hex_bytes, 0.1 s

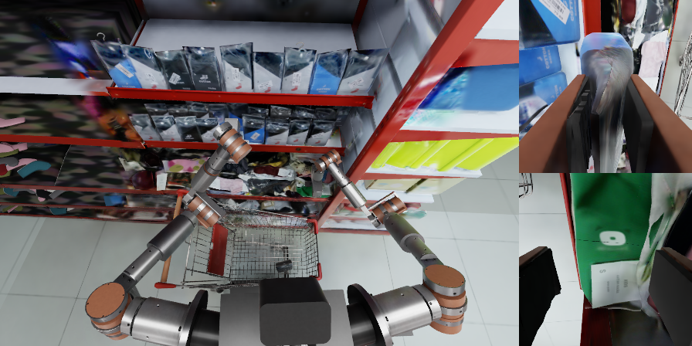R 299 1143 533, 14 99 9, 4 -9 99, 50. L -93 752 532, 2 89 46, -4 46 -89, 16. Camera 1538, 0 88 48, 100 0 0

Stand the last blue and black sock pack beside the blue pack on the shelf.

8008008008008008004DD7C47A87A68437ED7E7FFF
